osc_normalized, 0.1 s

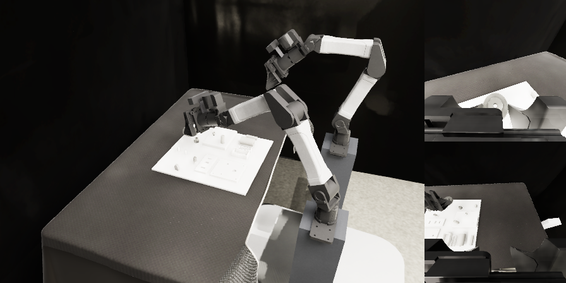R 331 -251 218, 73 0 -68, -1 -100 -1, 74. L 577 45 91, 86 -31 -41, -34 -94 0, 58. Camera 22 1153 819, 33 -78 -53, -92 -39 0

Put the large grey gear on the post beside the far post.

[0.000, 0.000, 0.000, 0.000, 0.000, 0.000, -1.00, -0.023, 0.055, -0.014, -0.008, -0.015, 0.020, -0.29]
